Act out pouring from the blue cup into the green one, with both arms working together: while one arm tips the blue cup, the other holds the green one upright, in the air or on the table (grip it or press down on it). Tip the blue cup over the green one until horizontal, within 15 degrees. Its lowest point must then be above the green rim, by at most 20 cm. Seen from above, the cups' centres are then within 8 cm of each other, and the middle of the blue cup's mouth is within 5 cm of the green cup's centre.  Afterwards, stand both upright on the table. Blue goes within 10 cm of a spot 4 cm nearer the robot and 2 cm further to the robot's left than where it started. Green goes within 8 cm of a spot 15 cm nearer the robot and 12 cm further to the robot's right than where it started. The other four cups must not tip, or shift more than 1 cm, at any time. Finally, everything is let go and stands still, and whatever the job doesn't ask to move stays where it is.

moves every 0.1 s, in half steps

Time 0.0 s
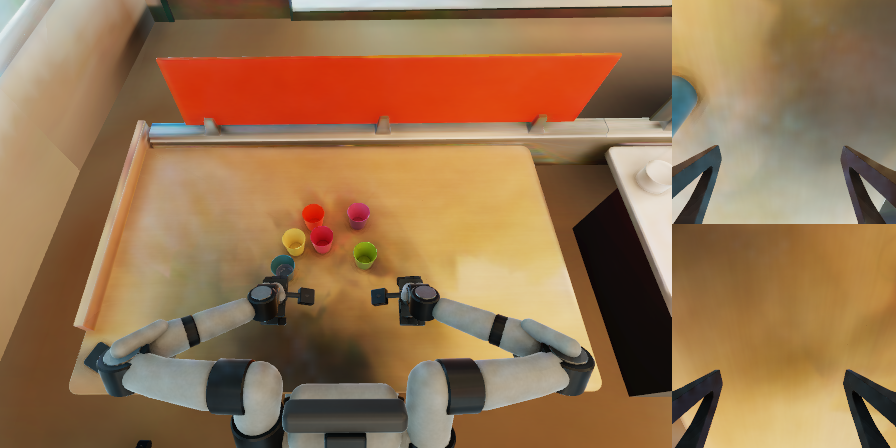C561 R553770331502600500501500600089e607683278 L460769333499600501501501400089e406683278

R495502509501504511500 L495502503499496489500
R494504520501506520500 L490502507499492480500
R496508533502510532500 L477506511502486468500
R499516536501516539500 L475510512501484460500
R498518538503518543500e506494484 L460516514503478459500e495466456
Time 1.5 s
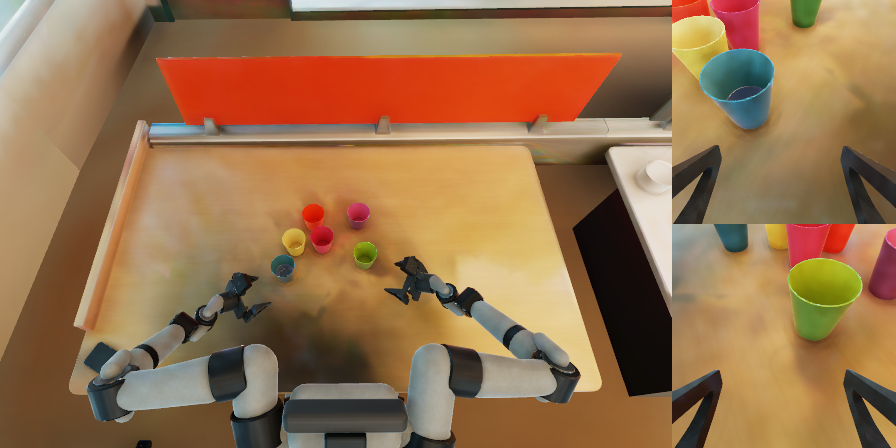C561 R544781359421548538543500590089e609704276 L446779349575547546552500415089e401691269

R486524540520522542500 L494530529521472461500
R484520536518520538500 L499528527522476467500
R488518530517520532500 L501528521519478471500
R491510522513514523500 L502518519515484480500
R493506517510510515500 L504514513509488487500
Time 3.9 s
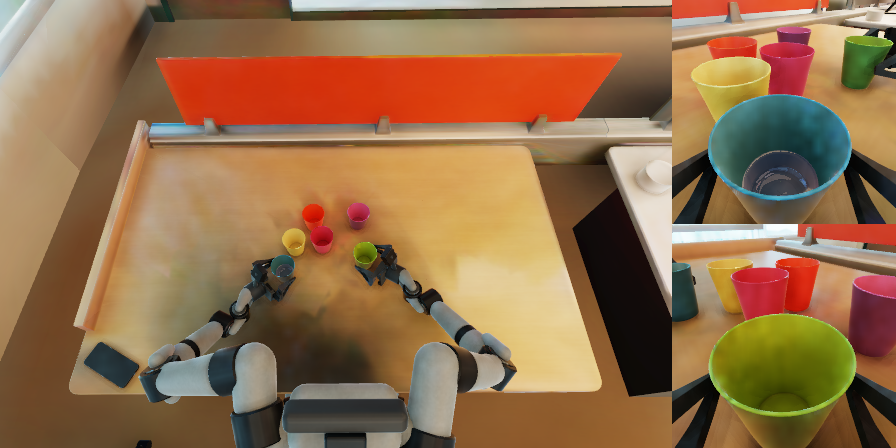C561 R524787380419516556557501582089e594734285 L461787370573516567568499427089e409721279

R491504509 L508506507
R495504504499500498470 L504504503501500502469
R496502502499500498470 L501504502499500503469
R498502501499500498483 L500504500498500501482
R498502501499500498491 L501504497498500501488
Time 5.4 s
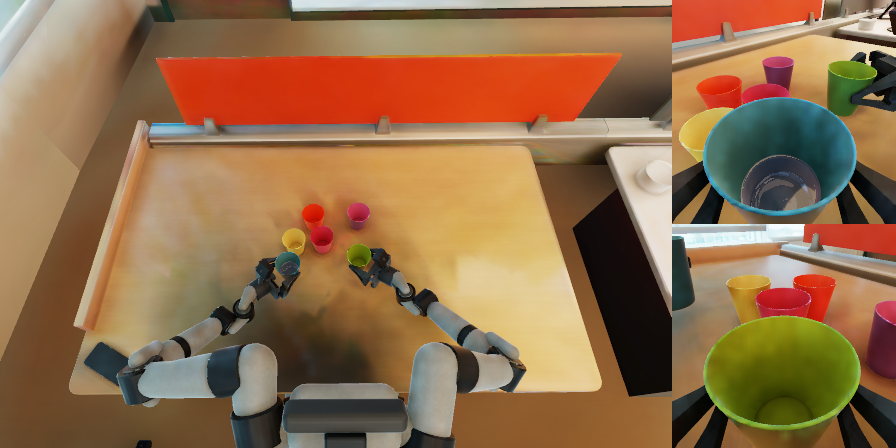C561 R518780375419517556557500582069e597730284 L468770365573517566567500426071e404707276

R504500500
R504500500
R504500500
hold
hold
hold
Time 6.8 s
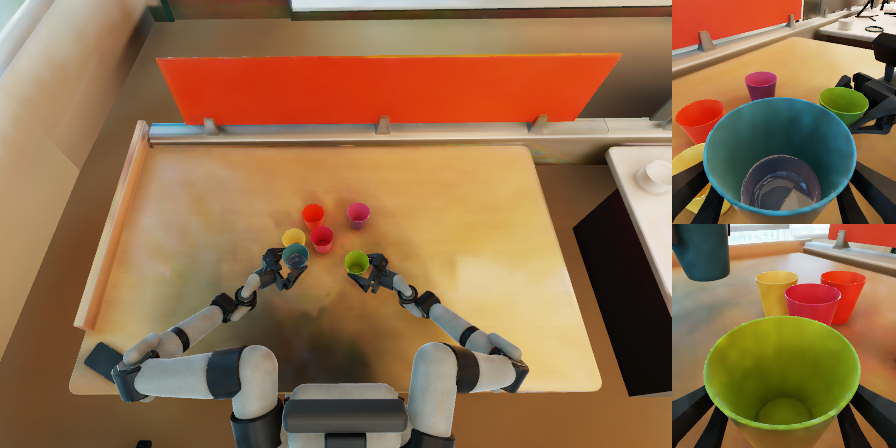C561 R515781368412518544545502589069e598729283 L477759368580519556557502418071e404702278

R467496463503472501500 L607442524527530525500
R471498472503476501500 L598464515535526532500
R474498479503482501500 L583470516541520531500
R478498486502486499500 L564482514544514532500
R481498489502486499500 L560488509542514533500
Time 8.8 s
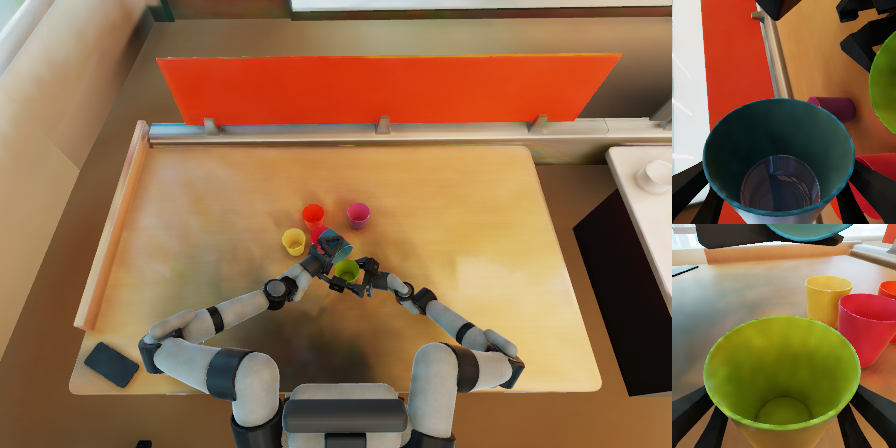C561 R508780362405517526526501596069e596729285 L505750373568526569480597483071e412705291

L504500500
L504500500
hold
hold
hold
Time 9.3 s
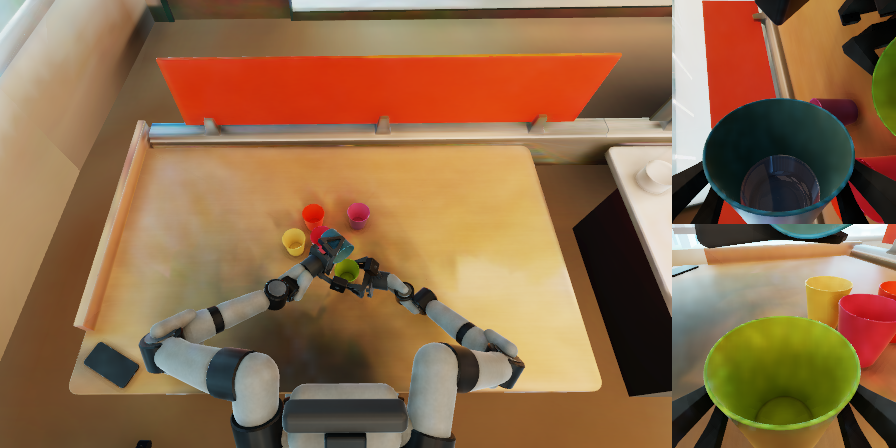C561 R508780362405517526526501596069e596729285 L505750373568526569480597484071e412705291

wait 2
L500500500489500492500
L500500500480500485500
L500502500464502475500
L497502499455502471500
L494504501451500468500e490516489
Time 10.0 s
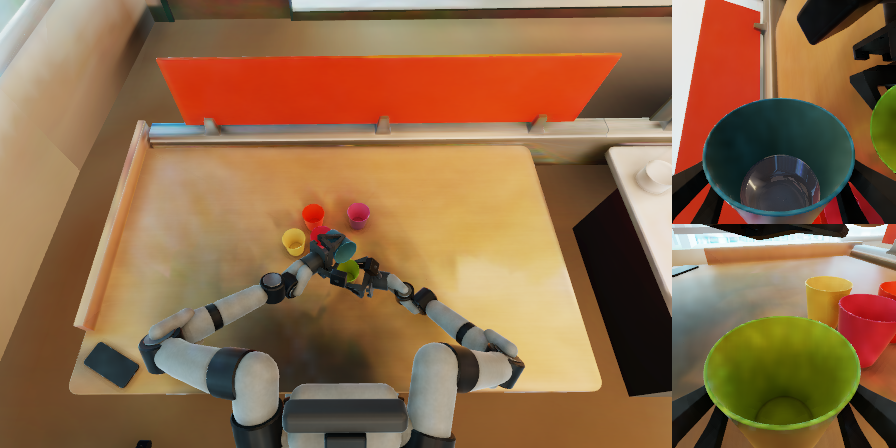C561 R508780362405517526526501597069e596729285 L507749373574529561498591459071e412706291

L491506500451498468500e492518488
L490508494451500468500
L489506490451502468500
L469502495453498467500
R502500499 L457502489453498467500
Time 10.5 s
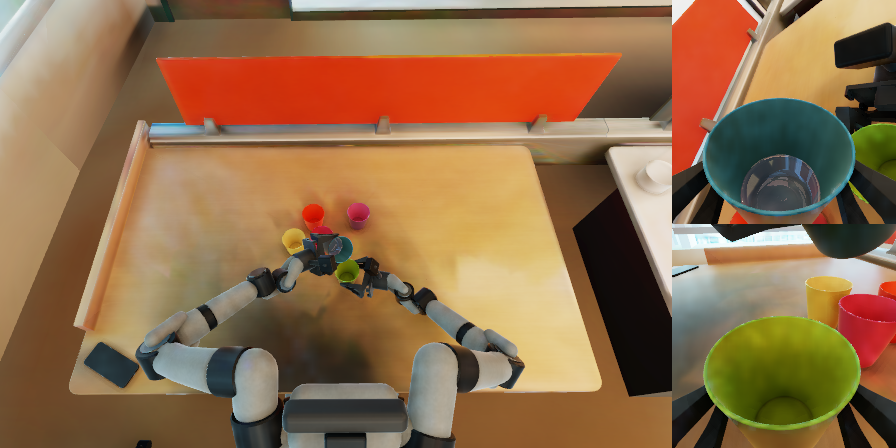C561 R508780362405517526526501597069e597729285 L504750372583528548522563425071e410708288

R513500494 L439506485451498468500
R523500489498502501500 L427508482452498470500
R545502483 L418510481454496469500
R558502477 L418514481455492466500
R579502467497504499500 L412520482456488468500
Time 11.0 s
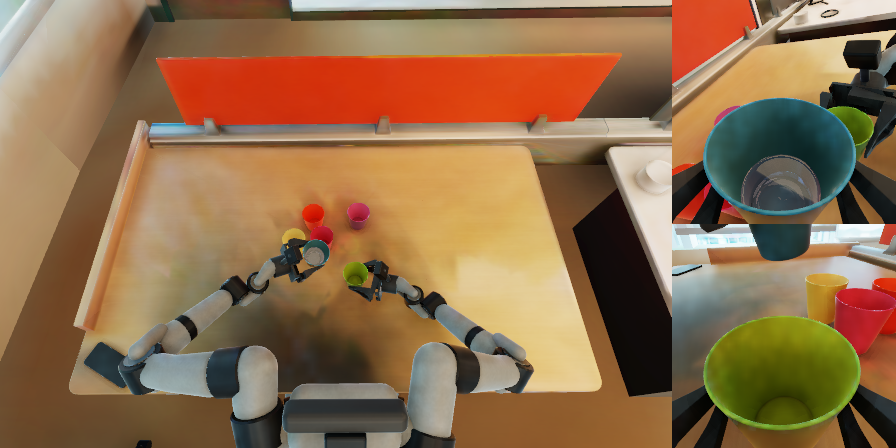C561 R516780358405517526527501596069e600725282 L488753367589521540536518409071e405704281

R593500462 L409522481459484469500
R613504453499506498500 L400538481475478481500
R624506450497508499500 L395554479491476491500
R622514449497508499500 L399582479496474497500
R616520451497508499500 L406600485497472499500
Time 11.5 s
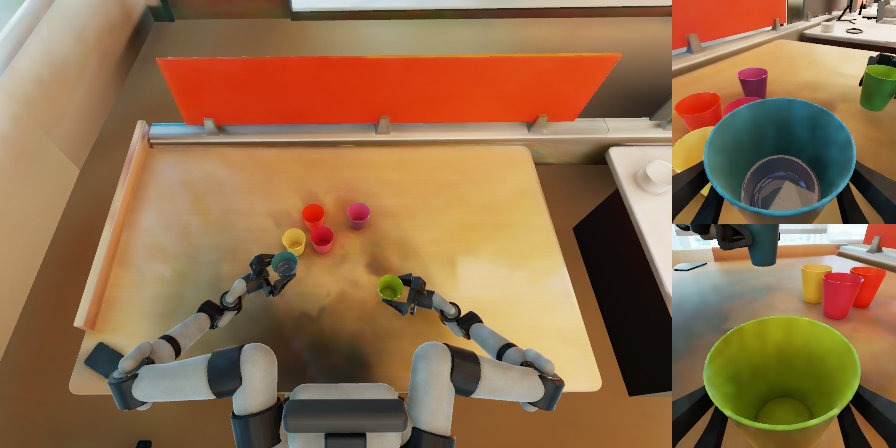C561 R542780347406515530531500595069e609716273 L464766362583517553554500416071e403704274

R587530465496508497500 L437602488498484501500
R562538473496506497500 L463598491
R530530488 L488566499
R513526496498504501500 L496550502
R502516499 L500532500
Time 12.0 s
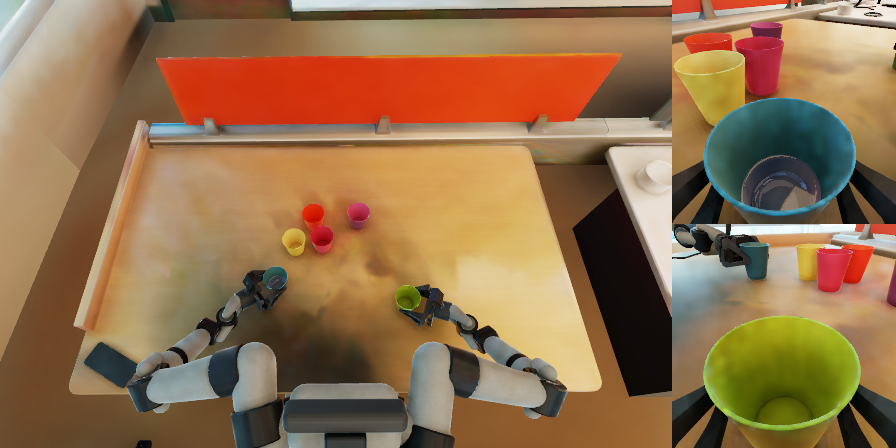C561 R553787342407518533534501594069e609717270 L457787360580518557558499418071e405717274

R500510500 L499518503
R503506501 L498508501
R502506499 L496508497
R501506497 L497506495
R501506497 L497506495
R501504497 L496506495
R502504499 L496504495
L496506495
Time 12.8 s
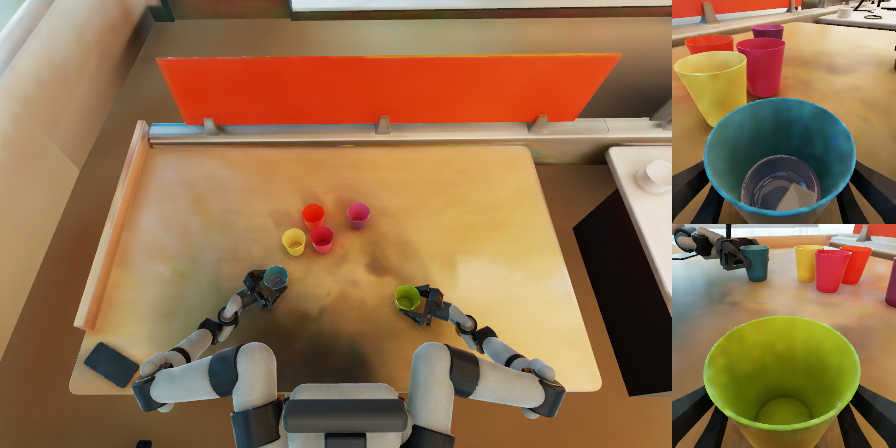C561 R553787343407517534534500594069e609718270 L457787361580516557558500418071e406720274

R502504499 L496504497
L496504497
L497504499
hold
hold
hold
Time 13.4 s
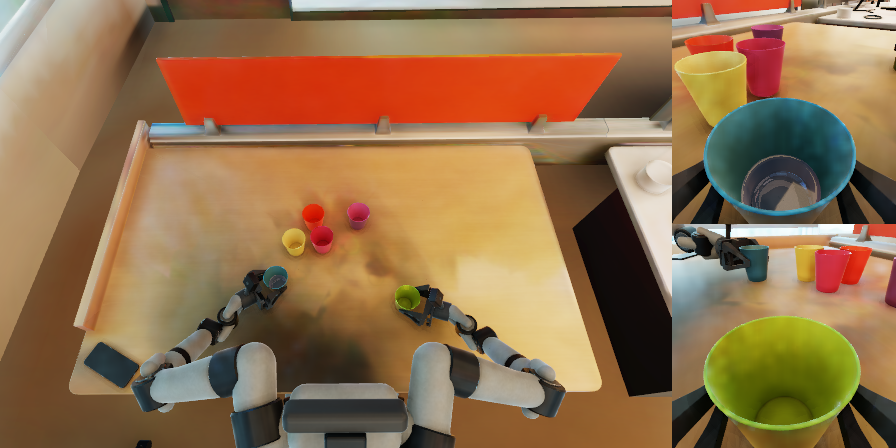C561 R553787343407517534534500594069e609718270 L457787361581516557558500418071e406720274

R502502499498502501522 L497502499498498501519
R502502499498502501522 L497502499498498501519
R501500502500500500515 L502500499500500500513
R500494504 L502494504
R500494504 L500494504
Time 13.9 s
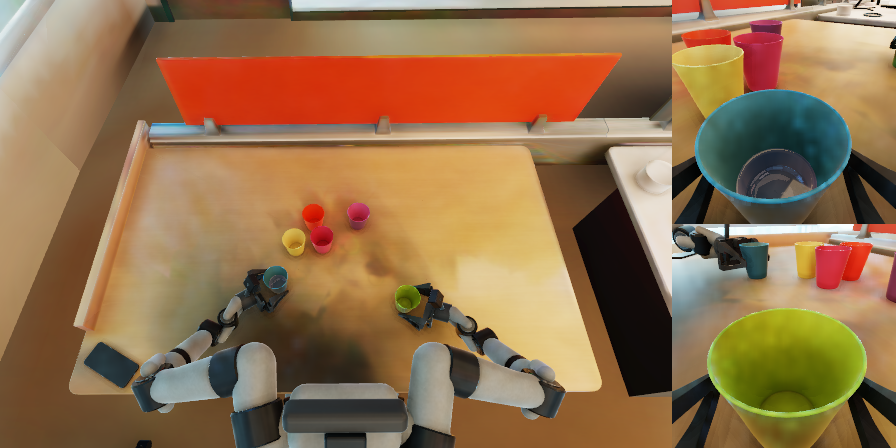C561 R554789342408517534535501594089e609718270 L457788360580517557558499418088e406719274

R499496503 L502494504
R499496503 L502494504
R516494497 L486492493
R532490489 L472490482
R564484476 L444482462
R588482467 L431478449
R583478469 L436476449
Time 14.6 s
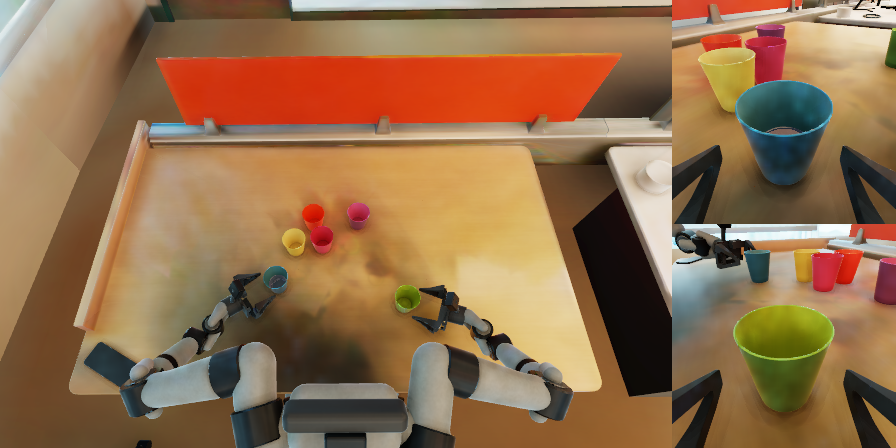C561 R565784338407516534535502594089e611713268 L445785354580517558558501419088e403714271

R566476475 L447474459
R535484485 L478480477
R514496491 L496492491
R499502494 L506498495
R498500496 L507498497
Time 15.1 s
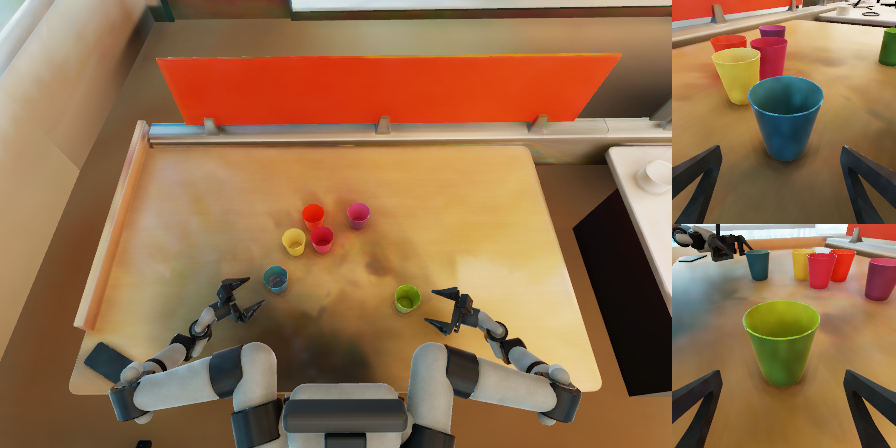C561 R572782336408517534535501594089e612709267 L440782350580518557558501419088e401708269

L505498497
L505498497
L505500497
hold
hold
hold
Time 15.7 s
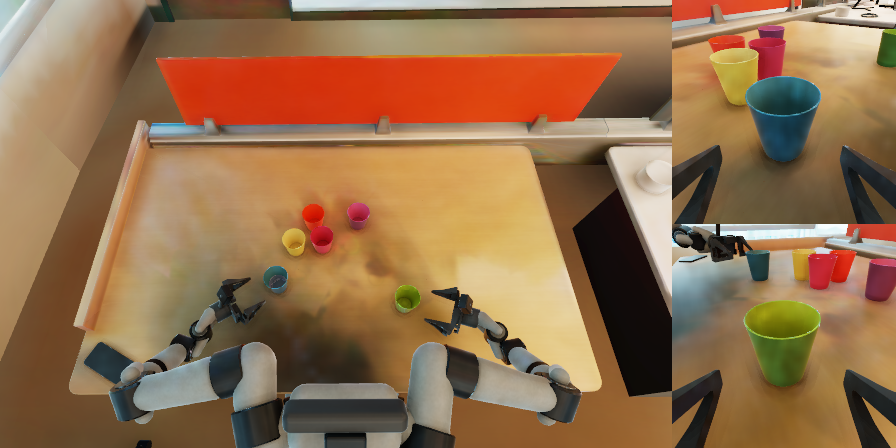C561 R572782336408517534535501594089e612709267 L440782350580518557558500419088e401709269

hold
hold
hold
hold
hold
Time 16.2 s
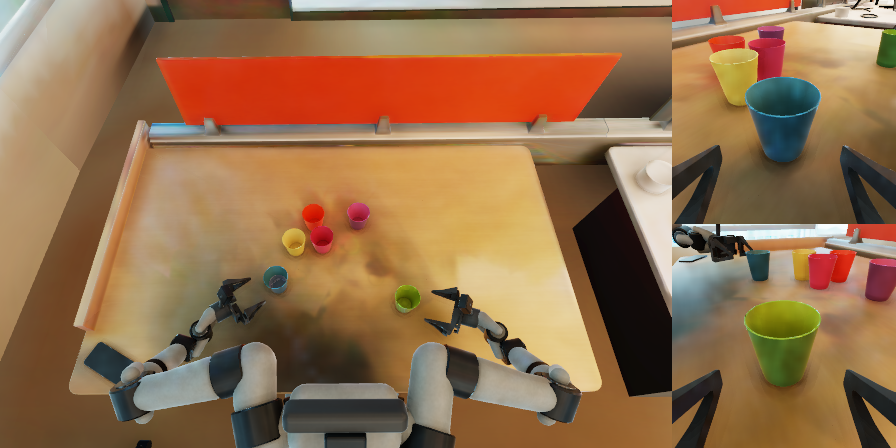C561 R572782336408517534535501594089e612709267 L441782350580518557558500419088e401709269

hold
hold
hold
hold
hold
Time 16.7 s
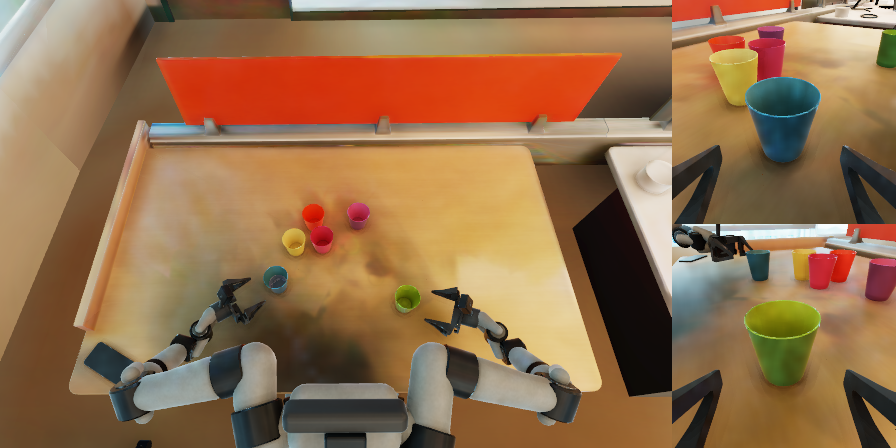C561 R572782336408517534535501594089e612709267 L441782350580518557558500419088e401709269

done
